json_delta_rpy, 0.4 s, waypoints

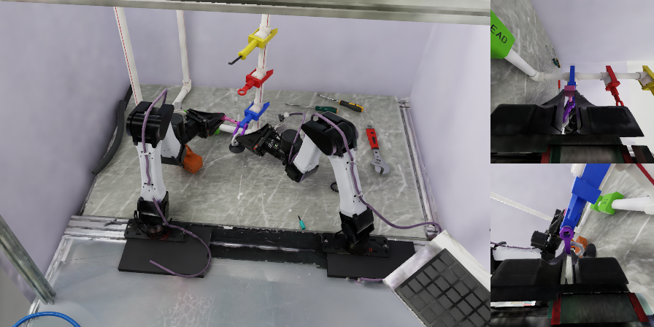R 316 72 132, 55 83 7, 39 -19 -90, 10. L 393 153 153, 84 -55 0, -2 -3 100, 19. Camera -740 -45 1165, 67 7 -74, 9 -100 -1

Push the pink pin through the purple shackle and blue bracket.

{"right": {"position": {"x": -0.3, "y": -0.3, "z": -0.2}, "rotation": {"roll": -0.2, "pitch": 0.0, "yaw": -0.1}, "grip": 0.00}, "left": {"position": {"x": -1.2, "y": 2.3, "z": 0.6}, "rotation": {"roll": -0.5, "pitch": 0.4, "yaw": -0.9}, "grip": 0.00}}
